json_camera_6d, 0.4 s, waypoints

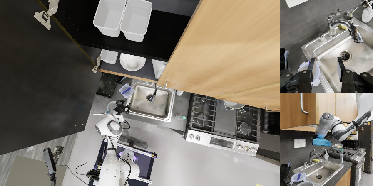R -105 79 1010, 51 -50 70, 69 72 1, 41. Camera 1379, 0 -18 -98
{"arm": {"position": [-0.105, 0.079, 1.010], "rotation": [0.511, -0.477, -0.715, 0.690, 0.724, 0.010], "gripper": 0.041}}

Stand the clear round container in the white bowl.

{"arm": {"position": [-0.168, 0.144, 1.156], "rotation": [0.426, -0.521, -0.740, 0.732, 0.679, -0.055], "gripper": 0.042}}
